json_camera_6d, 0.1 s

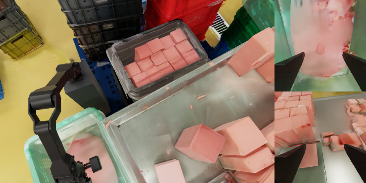R 341 472 349, 72 -5 69, 35 89 -30, 86. L -248 375 822, 2 46 89, -92 35 -17, 86. Camera 759, -1 -33 -94
{"right": {"position": [0.341, 0.472, 0.349], "rotation": [0.602, -0.456, -0.655, 0.349, 0.889, -0.298], "gripper": 0.086}, "left": {"position": [-0.248, 0.375, 0.822], "rotation": [0.392, 0.813, -0.430, -0.920, 0.355, -0.169], "gripper": 0.086}}

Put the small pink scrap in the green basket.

{"right": {"position": [0.341, 0.472, 0.349], "rotation": [0.601, -0.457, -0.656, 0.349, 0.888, -0.299], "gripper": 0.086}, "left": {"position": [-0.251, 0.337, 0.739], "rotation": [0.392, 0.808, -0.441, -0.920, 0.354, -0.170], "gripper": 0.086}}
